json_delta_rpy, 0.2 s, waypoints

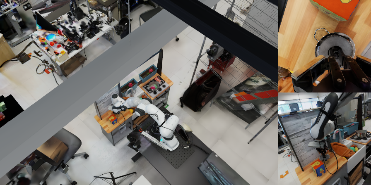R 695 176 216, -1 2 -100, 89 46 0, 18. Camera -612 942 3153, 39 -34 -86, -64 -76 1

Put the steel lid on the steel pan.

{"arm": {"position": {"x": 2.5, "y": -1.1, "z": -0.2}, "rotation": {"roll": -0.9, "pitch": -0.6, "yaw": 0.2}, "grip": 0.00}}
